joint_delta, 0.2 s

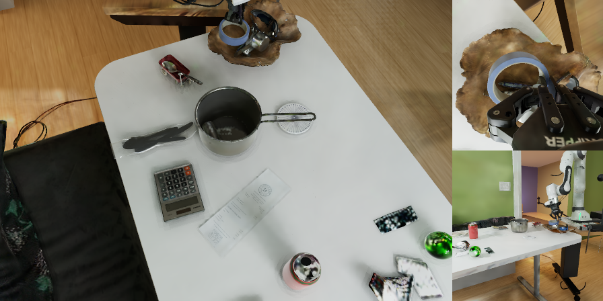R joints -27 3 53 -160 23 153 -60, 282 170 93, -23 12 -96, -87 41 26, 11. Camera 1125 140 823, -46 0 -89, -2 100 1

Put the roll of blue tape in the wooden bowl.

R504528483492450529537489
